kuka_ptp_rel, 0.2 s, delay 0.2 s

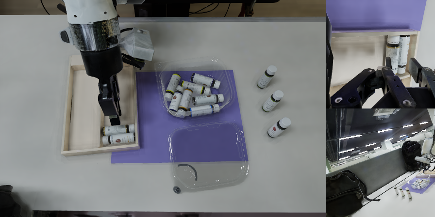R joints -50 45 21 -121 -50 189 96, 612 -193 60, 50 7 -86, 86 10 51, 28. Camera 836 -81 553, -44 0 -90, 1 100 -1

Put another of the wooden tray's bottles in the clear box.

PTP_REL {A1 0.07, A2 0.04, A3 -0.02, A4 -0.01, A5 0.47, A6 0.07, A7 -0.48}
GRIP(28.7)
